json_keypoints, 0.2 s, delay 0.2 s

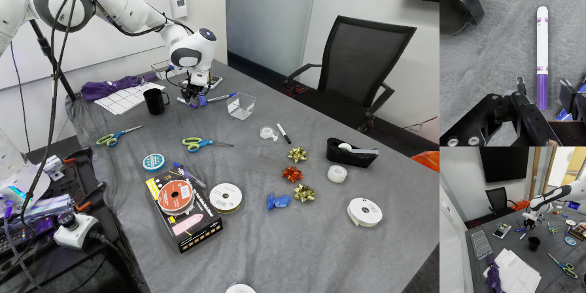R 685 171 48, -11 40 -91, 97 23 -2, 41. Camera 256 -730 615, 40 63 -67, 82 -58 -5
{"arm": {"points": [698.8, 122.0, 156.9, 655.2, 163.4, 48.6, 714.9, 177.7, 47.4]}}

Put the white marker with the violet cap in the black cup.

{"arm": {"points": [703.2, 126.4, 137.2, 661.9, 168.2, 28.7, 717.9, 183.1, 28.6]}}
